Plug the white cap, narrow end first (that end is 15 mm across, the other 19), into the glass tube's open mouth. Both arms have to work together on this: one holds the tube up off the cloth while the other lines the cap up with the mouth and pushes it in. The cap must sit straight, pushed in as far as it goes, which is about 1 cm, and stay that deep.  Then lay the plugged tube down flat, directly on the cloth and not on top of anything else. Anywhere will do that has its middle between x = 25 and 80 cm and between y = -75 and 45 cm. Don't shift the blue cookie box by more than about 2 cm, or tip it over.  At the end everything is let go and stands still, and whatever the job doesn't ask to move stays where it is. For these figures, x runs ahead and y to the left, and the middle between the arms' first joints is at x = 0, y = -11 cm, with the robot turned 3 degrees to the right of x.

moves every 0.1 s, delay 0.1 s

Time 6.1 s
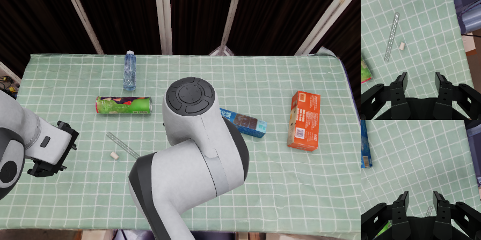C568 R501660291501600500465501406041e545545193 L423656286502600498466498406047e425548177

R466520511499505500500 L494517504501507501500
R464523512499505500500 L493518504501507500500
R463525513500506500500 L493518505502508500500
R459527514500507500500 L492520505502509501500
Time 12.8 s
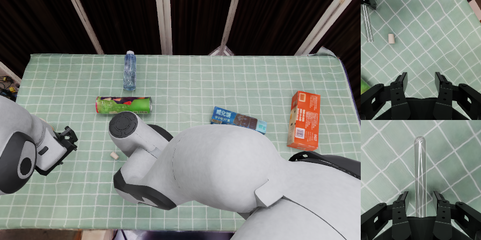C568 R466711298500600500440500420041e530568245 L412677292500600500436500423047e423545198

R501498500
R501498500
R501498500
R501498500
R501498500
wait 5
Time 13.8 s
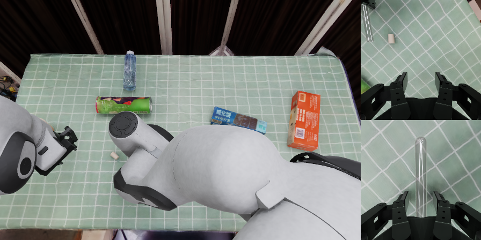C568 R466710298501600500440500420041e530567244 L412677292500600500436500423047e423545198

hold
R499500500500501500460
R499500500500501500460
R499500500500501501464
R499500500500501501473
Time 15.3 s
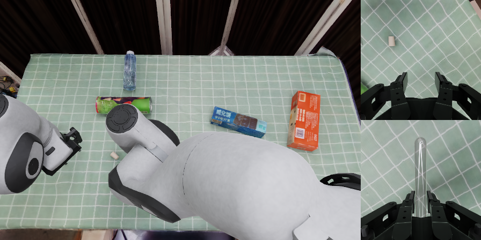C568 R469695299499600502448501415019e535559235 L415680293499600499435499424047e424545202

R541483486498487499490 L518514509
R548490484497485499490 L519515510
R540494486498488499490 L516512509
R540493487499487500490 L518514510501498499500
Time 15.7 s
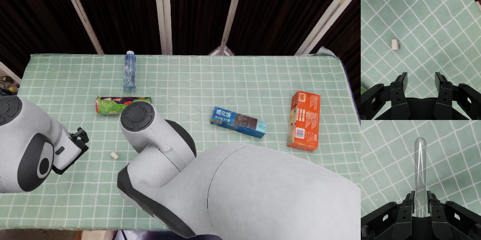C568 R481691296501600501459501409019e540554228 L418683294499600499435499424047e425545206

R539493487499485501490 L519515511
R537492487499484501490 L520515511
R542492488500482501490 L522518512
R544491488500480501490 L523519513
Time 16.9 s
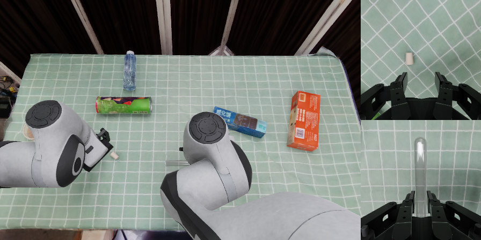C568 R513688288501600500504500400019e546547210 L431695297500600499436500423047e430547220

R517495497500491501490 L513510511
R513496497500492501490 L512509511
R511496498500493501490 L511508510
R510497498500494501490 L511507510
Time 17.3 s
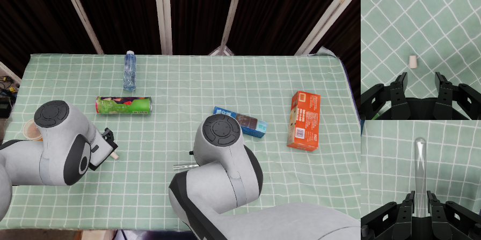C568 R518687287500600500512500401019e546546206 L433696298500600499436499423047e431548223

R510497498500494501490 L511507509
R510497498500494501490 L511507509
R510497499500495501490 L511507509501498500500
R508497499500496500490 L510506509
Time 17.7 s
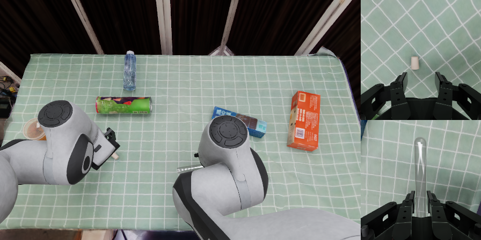C568 R521687286500600500517500402019e546546205 L434698299500600499436499423047e431548224

R505498500500497500490 L509505509
R502498500 L508504508
R501498501 L507504508
R501499501 L507503507
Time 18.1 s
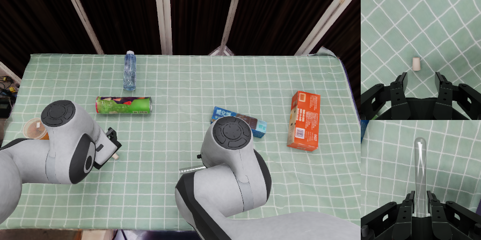C568 R522687286501600500518500402019e546545204 L435698299500600499437499423047e432549225

L506503506
L505503504
L502502502
hold
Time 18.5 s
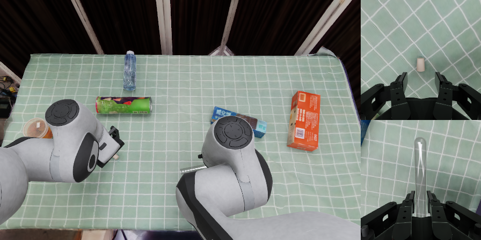C568 R522687286501600500520500402019e546545204 L436699301500600500437500422047e433549227

R498499500
R498499500
hold
hold
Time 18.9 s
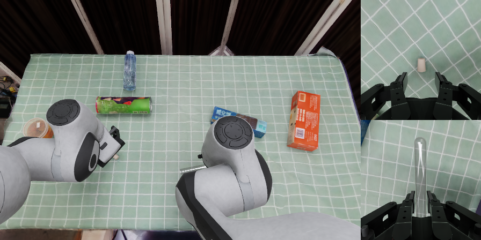C568 R522686286500600500520500402019e546545204 L437699301500600500437500422047e433549227

hold
hold
hold
hold
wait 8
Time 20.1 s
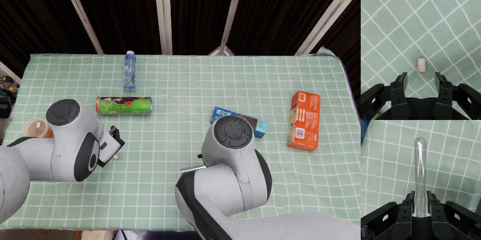C568 R522686286500600500520500402019e546545203 L436699301500600500438500422047e433549228

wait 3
L500509498
L499517499
L499522499
L499521500
L500522501
L502520503
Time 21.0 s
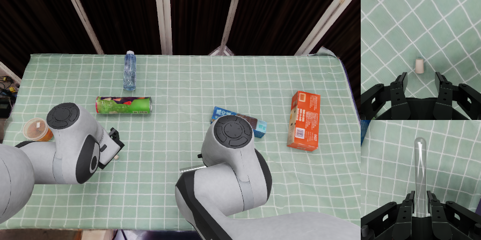C568 R522686286500600500520500402019e546545203 L436702300500600500438500421047e434550230

L502519503
L502518504
L502518504
L502518505
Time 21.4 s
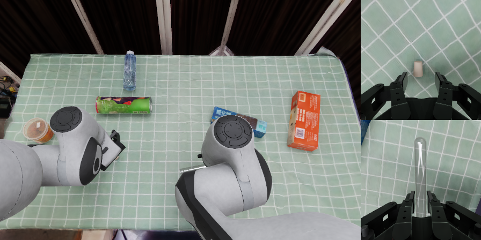C568 R522686286500600500520500402019e546545203 L436706299500600500438500421047e434552233

L502517505
L503515506
L503512507
L503509507
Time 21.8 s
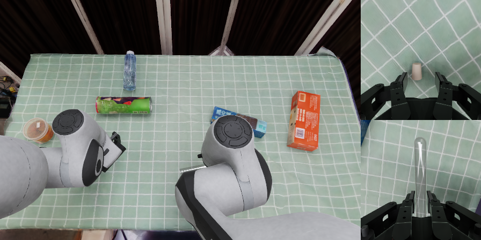C568 R522686286500600500520500402019e546545203 L435709299500600500438500421047e435553236

L503508507
L503507507
L502507506
L501505504
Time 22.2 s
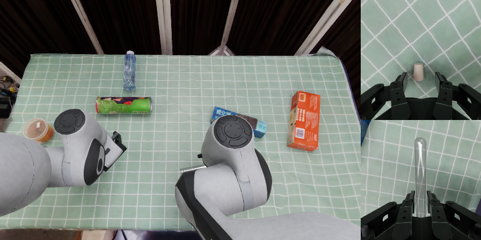C568 R522686286500600500520500402019e546545203 L436709300500600500438500422047e435554237

L500503502
hold
hold
hold
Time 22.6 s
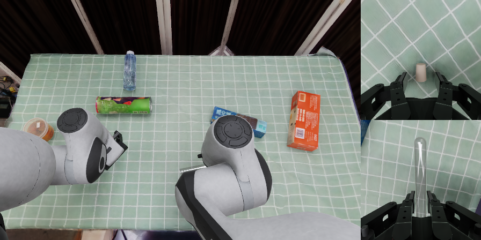C568 R522686286500600500520500402019e546545203 L436711301500600500437500422047e436555239

L500498499
L500498499
L500498499
L500498499
L500498499
L500498499
L500498499
L500498499
L500498499
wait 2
L500500498
L500500498
L500500498
hold
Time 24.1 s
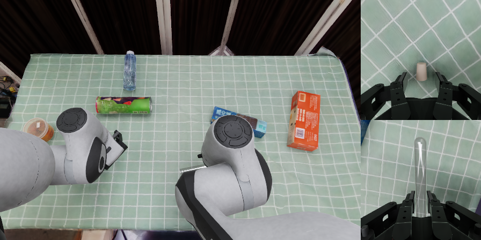C568 R522686286500600500520500402019e546545204 L436710301500600500437500422047e436555239

hold
hold
hold
L500500500499499500460
L500501500499499500460
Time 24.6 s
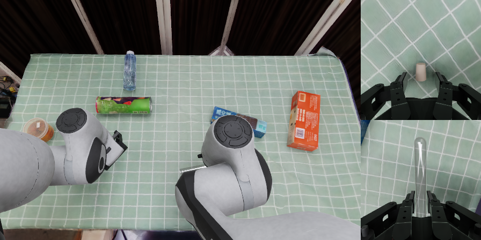C568 R522686286500600500520500402019e546545204 L436710301500600500437500422045e435554238

L500501500499499500460
L500501500499500500466
L500501500499500500475
L500501500499500500482
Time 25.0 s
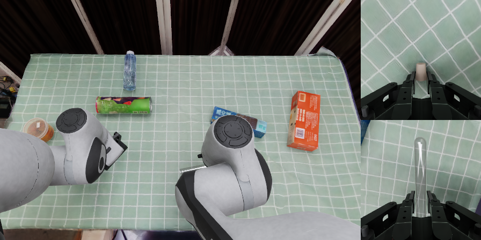C568 R522686286500600500520500402019e546545204 L436710301500600500437500422018e435554238

L500487500499500500482
L500474500499500500482
L504460499497496501490
L508450498495492503490
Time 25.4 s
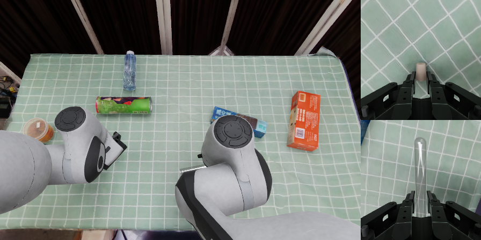C568 R522686286500600500520500402019e546545204 L436708300501600499438499422018e435553236

L512447496494489505490
L523457491493487505490
L531469486492485506490
L532481484492486506490
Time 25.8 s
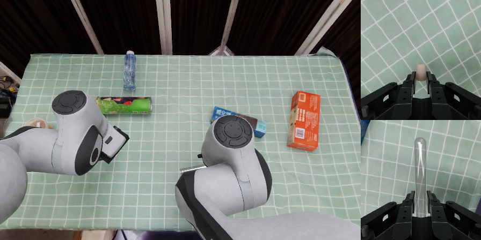C568 R522686286500600500520500402019e546545204 L441695299499600492446492416018e433548224

R500501500 L536489482490485506490
L538493482489484506490
L529495489491487505490
L531496490490485504490
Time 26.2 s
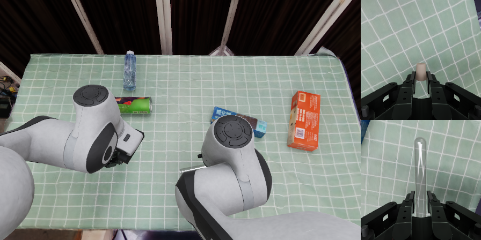C568 R522686286500600500520500402019e546545204 L452690291496598480461480410018e434547220

L532497490488483504490
L536498488486480504490
L539499488485479504490
L541500488485479503490
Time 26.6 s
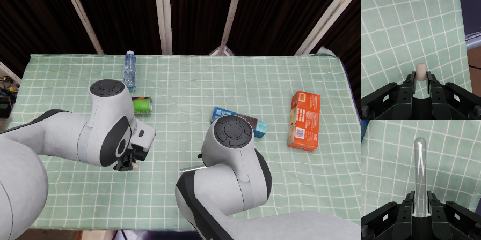C568 R522687286500600500520500402019e546545204 L460688286498595469475470408018e436548221

L541501489484479503490
L541501489484479502490
L539501491485480501490
L529503496489485501490
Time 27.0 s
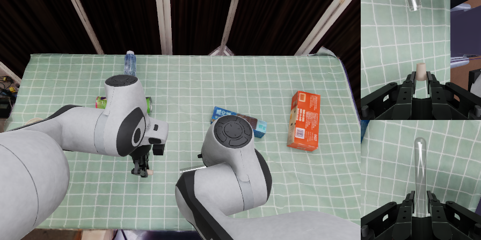C568 R522687286500600500520500402019e546545204 L472686280506589455494455411018e439549225

L525503499490487501490
L523503501491488501490
L523503502491488501490
L521504503492490501490
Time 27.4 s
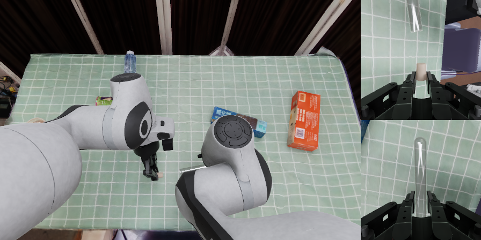C568 R522687286500600500520500402019e546545204 L480686278515584447506446416018e441551228

L516504503494493502490
L513505505495494502490
L512504505495494501490
L512504506495494501490
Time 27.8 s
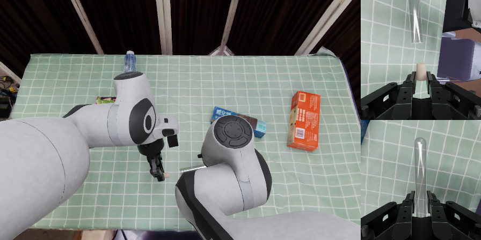C568 R522687286500600500520500402019e546545204 L484686278519581444511442419018e443552231

L512504506495494501490
L512505506495494501490
L509505506496495501490
L506505505497497502490
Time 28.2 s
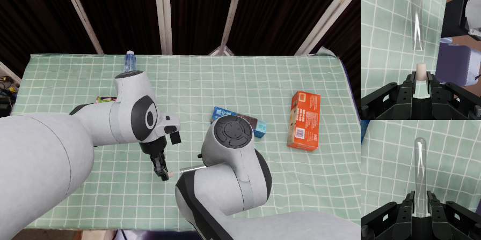C568 R522687286500600500520500402019e546545204 L487685278522579443514439422018e443553232

L504505504498498502490
L503504504498499502490
L503504504
L502504504
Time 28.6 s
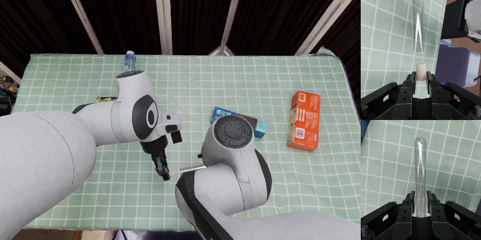C568 R522687286500600500520500402019e546545204 L488686278522579442514439422018e444553233

L502504504
L501504503
L500502502
L499501501
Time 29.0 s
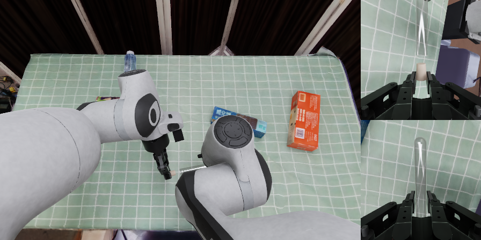C568 R522687286500600500520500402019e546545204 L488687279522578441516438423018e444554235

L498499500
L498499499
L498499499
L498499499
L498499499
L498499499
L498499499
L498499499
L499499499
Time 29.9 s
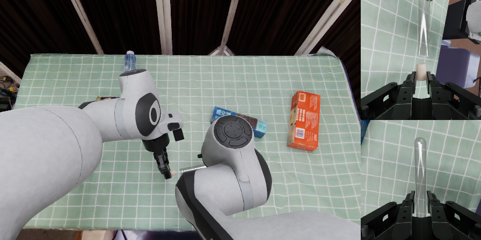C568 R522687286500600500520500402019e546545204 L488687279522578441516438424018e445554235

L499499499
L499499499
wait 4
L499500498
hold
hold
hold
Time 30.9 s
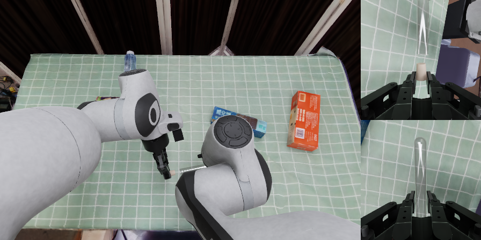C568 R522687286500600500520500402019e546545204 L488687279521578441516438423018e445554235

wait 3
L503500501
L506500501
L509500502
L511499502
L510500503
L508500504
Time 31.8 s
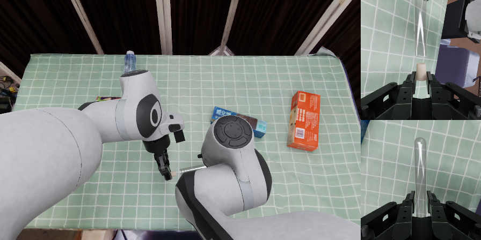C568 R522687286500600500520500402019e546545204 L489686278521578441515438423018e445554235

L507500505
L506500506
L506500506
L506500505
L505501503
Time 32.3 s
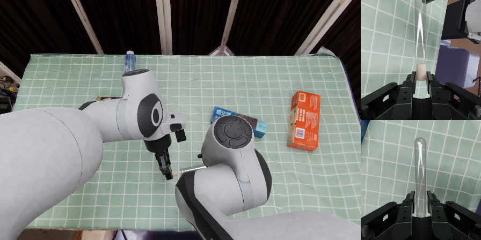C568 R522687286500600500520500402019e546545204 L490686279521578441516438423018e445554235

L504502501
L502503500
L501503500
L501503501
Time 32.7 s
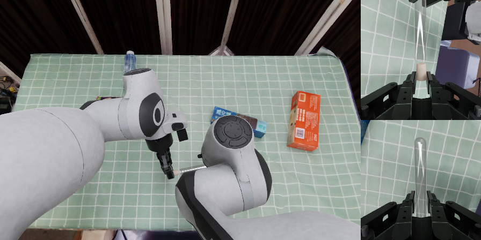C568 R522687286500600500520500402019e546545204 L491686279521578442516438423018e445554235

L500502501
L500502502
hold
hold
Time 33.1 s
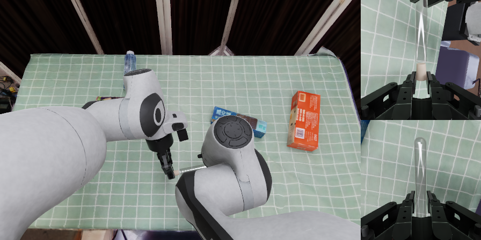C568 R522687286500600500520500402019e546545204 L491686279521578441516438423018e445554235

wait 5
L500499499
hold
L501499499
L502499499
L503499500
L503499500
L504499501
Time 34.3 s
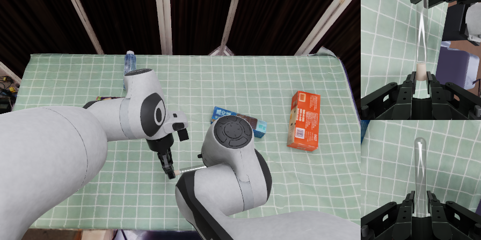C568 R522687286500600500520500402019e546545204 L491686279521578441516438423018e446555236

L504500501
L505500501
L506500502
L507500502
L509500502
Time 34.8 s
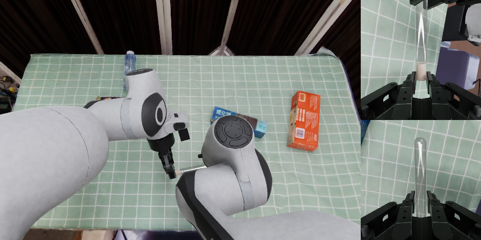C568 R522687286500600500520500402019e546545204 L492686280521578441516438423018e446555236

R498500499 L511499502
R498500499 L512499502
R495500499 L514499503
R493500499 L516499504
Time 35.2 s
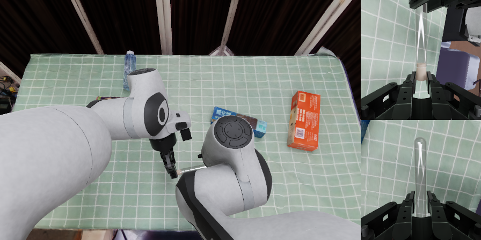C568 R522687286500600500520500402019e546545204 L493687280521578441515438423018e446555236

R490500498 L518499504
R488500498 L520499505
R488500498 L518499504
R488499498 L518498505
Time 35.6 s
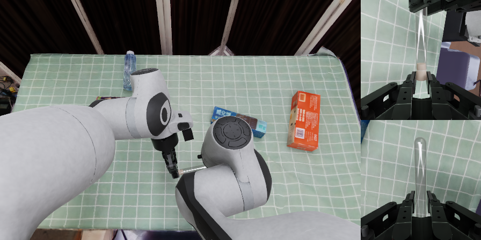C568 R522687286501600500520500402019e546545204 L494687280521578441514438423018e447555236

R490499499 L514498504
R492499500 L511498504
R493499500 L510498503
R495499500 L507498502
R497499501 L504498502
R497499501 L503498502
R497499501 L503498502
R497499501 L503498502
R497499501 L503498502
R497499501 L503498502
R497499501 L503498501
R497499500 L504498501
R497499500 L504498501
R498499500 L504498501
R498499500 L504498501500498500529
R498499500 L504498501500498500529
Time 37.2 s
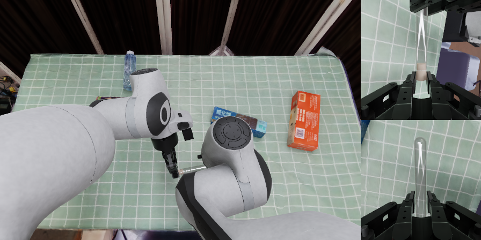C568 R522687286501600500519500402019e546545204 L494687280521578441515438423018e447555236

R498499500 L504498501500499500529
L501499500500500501521
R503499502 L498500499500500501512
R504500502 L496501499
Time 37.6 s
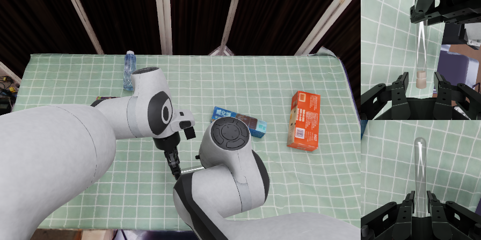C568 R521687285500600500520500402019e546545204 L496686281522578441516438423045e447555236

R504500501 L496501499
R505500501 L496501498
R505500501 L497501498
R504500501 L497501497
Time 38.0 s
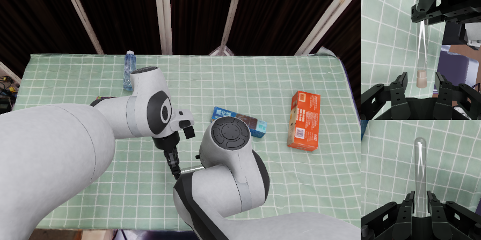C568 R521687286500600500520500402019e546545204 L496686281523578442517438424047e447555237

R503500500 L497501497
L497501498
L498501499
L486496497
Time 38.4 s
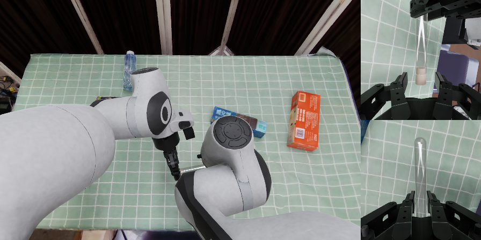C568 R522687286500600500520500402019e546545204 L495686280522578441517438424047e446555236

L475491494
R500515501 L466483492
R500530503 L462475490
R500531503 L471475491
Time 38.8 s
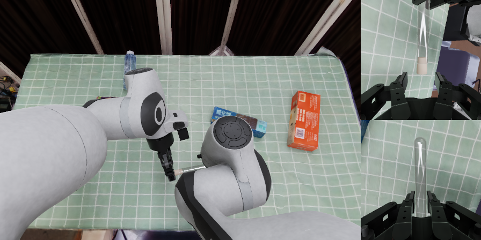C568 R522688286500600500521500402019e547546206 L488685280521578442518438424047e444554234

R499539504 L475471490
R497541504 L480472490500502497500
R496539505 L481473490500502497500
R495531504 L486479492500502498500
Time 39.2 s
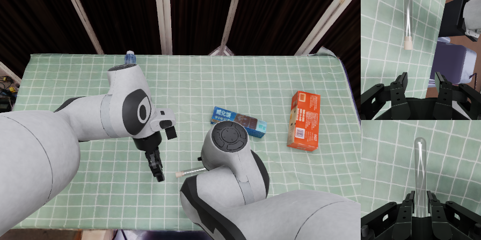C568 R523697286501600500521499402019e548548215 L482679279521579442519439423047e440551229

R494527505 L490485493
R493523505 L495490494
R493521505 L497493495
R492520504 L497494496499501498500
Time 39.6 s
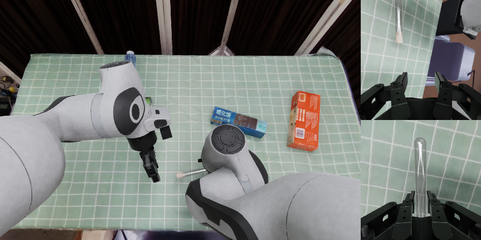C568 R524702286501600499521499402019e549550222 L480676278521579443518439423047e439549226

R491519503 L498495496
R490517503 L498495497
R490517502 L499496498
R490516502 L500497499
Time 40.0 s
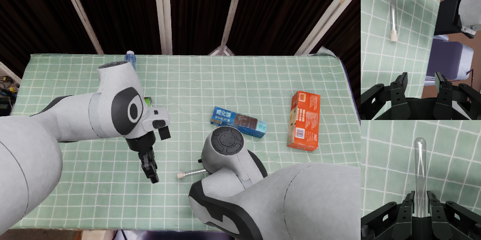C568 R524706286501600499521499402019e550552226 L479676277521579442517438423047e438549226

R491514502 L501499499
R491511502 L502500499
R491509502 L502501500
R491507502 L502501500
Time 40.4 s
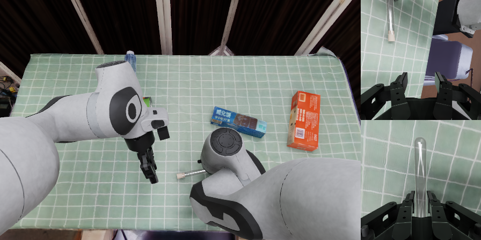C568 R524708286501600499521498402019e550553229 L479675277521579442516438423047e438549225

R491506502
R492506501
R495504500
R498503501
